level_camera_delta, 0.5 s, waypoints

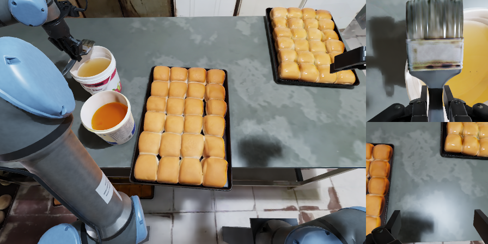R 377 331 307, 2 87 49, 100 -1 -3, 88. L -442 552 592, 0 100 -1, 95 -1 -32, 22. Camera 753, -1 88 47, 100 2 0

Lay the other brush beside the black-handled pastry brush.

L500473501501500500478
